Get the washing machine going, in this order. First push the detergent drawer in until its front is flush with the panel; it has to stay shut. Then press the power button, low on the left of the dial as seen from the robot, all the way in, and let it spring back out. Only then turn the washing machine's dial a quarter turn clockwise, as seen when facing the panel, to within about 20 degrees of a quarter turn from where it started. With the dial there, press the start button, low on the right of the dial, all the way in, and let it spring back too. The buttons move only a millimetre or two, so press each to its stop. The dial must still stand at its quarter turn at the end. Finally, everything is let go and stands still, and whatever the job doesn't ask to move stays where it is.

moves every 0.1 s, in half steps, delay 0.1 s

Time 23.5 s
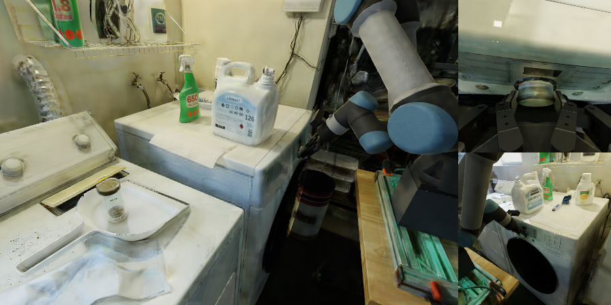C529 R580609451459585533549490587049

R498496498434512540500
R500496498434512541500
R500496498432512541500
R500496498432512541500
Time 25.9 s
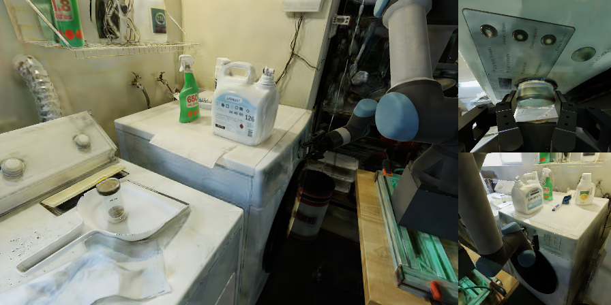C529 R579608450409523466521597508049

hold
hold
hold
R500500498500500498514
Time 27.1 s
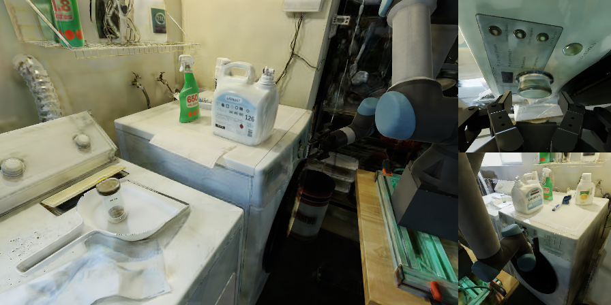C529 R587607453409523465521597507063

R545530558505486495490
R533536556503490496460
R523540553503492496463
R508536550502496498477
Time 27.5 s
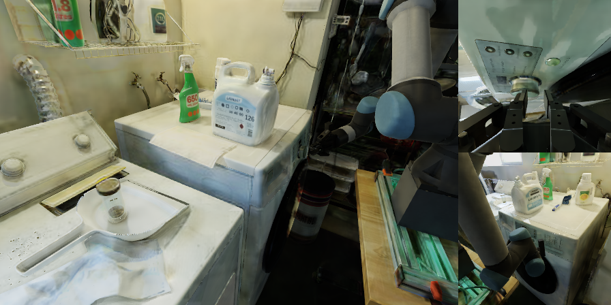C529 R591611459411524461522597509023

R496532548502498498477
R489522543502498498485
R486512536
R487506526
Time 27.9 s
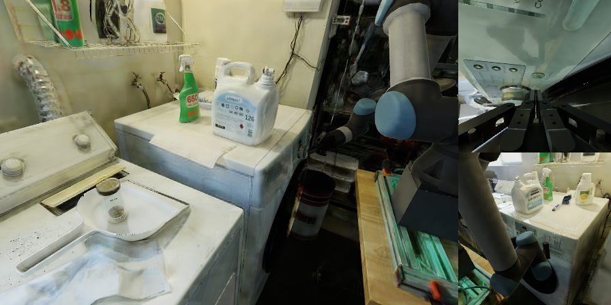C529 R591614464411525461522597510001

R489502518
R491500515
R494500511
R494500509
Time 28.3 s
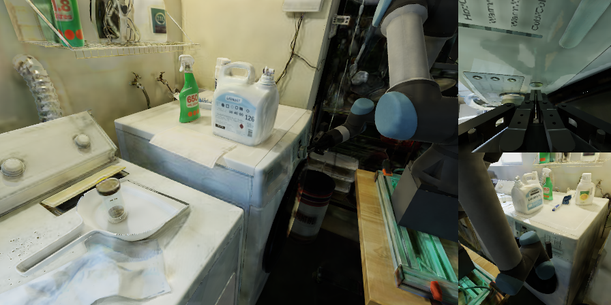C529 R590614467412525460523597510001

R494500509
R495500507
R495500507
R497500508
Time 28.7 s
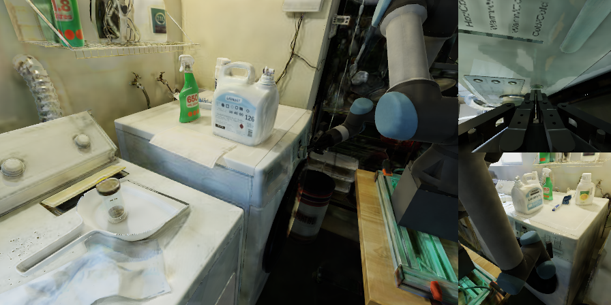C529 R590614467412525460523597510001

R497500508
R497500508
R497500508
R497500508
R497500508
R497500508
R497500508
R497500508
R497500508
R497500508
R497500508
R497500508
R508498503
R518494499
R545484496502500498540
R568474491502500498540
R588464493502500498540
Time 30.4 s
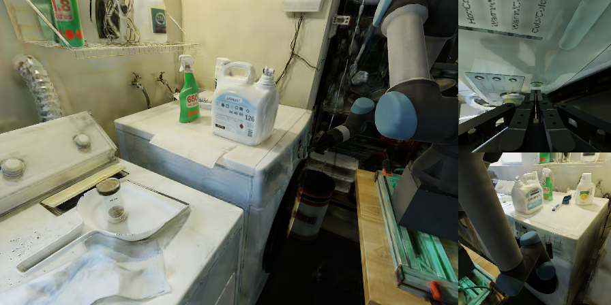C529 R593613466412525460523597510001

R601458493502500498540
R592460495502500498540
R580464497502500498540
R555474499502500498540
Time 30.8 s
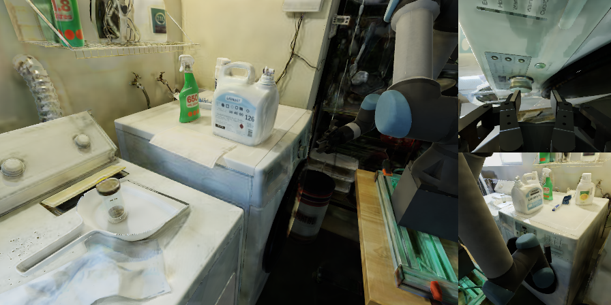C529 R604609465412525460523597510041

R535484500502498498540
R520490501502498498536
R510494502502498498523
R508496503502500498509
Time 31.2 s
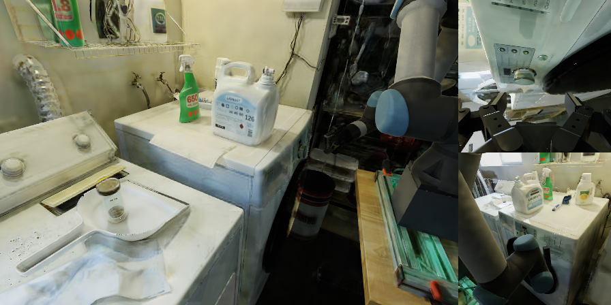C529 R607607465412524460522597509081

R506498503
R504498503
R502500502
hold
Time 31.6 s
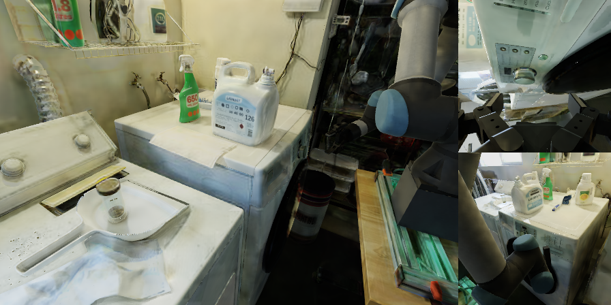C529 R608607465412525460523597510085

hold
hold
hold
hold
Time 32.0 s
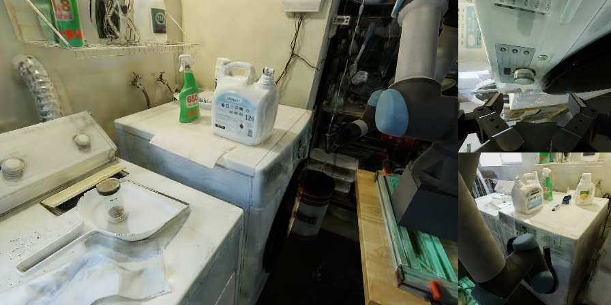C529 R608607466412526461523597511085

hold
hold
hold
hold
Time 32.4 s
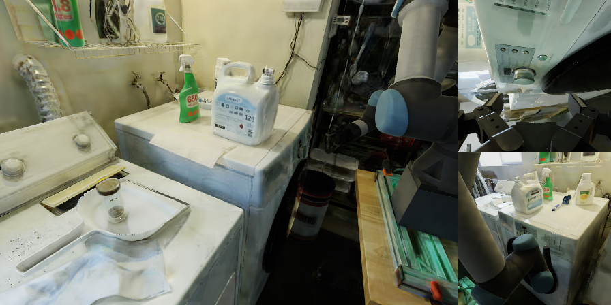C529 R608607466412526461523597511085

hold
hold
hold
hold
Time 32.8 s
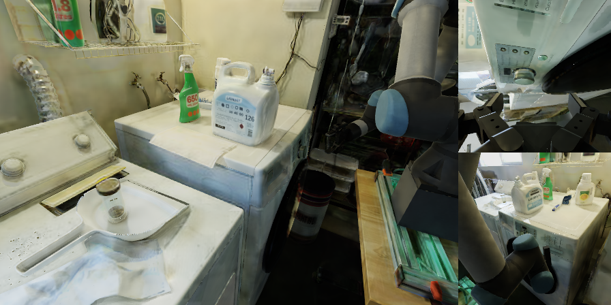C529 R608607466412526461523597511085

hold
hold
hold
hold
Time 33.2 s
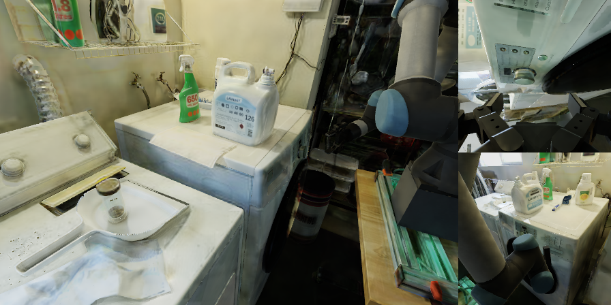C529 R608607466412525461523597510085

done
